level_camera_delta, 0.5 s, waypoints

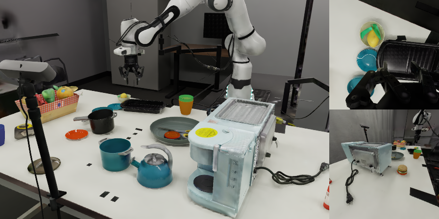R -180 414 1502, 2 100 4, 99 -1 -11, 56. Camera 555, 0 36 93, 100 0 0

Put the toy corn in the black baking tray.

R449522539496518498501
